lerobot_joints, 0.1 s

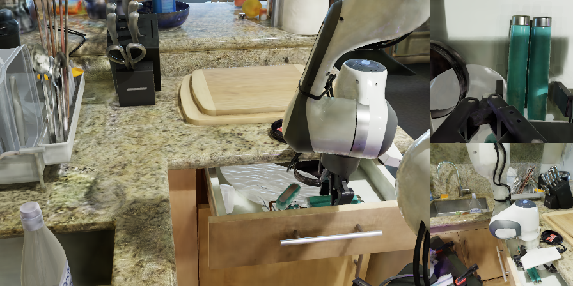R joints -39 29 3 -142 15 182 -107, 386 -312 -104, 14 -10 -99, -79 58 -17, 57. Camera -43 433 502, 64 -60 -49, -68 -73 0
{"j1.pos": -38.9, "j2.pos": 29.2, "j3.pos": 2.5, "j4.pos": -142.1, "j5.pos": 15.4, "j6.pos": 181.6, "j7.pos": -107.4, "grip.pos": 67}

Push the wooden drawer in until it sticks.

{"j1.pos": -37.1, "j2.pos": 23.1, "j3.pos": 0.5, "j4.pos": -144.9, "j5.pos": 14.8, "j6.pos": 178.1, "j7.pos": -106.6, "grip.pos": 66}
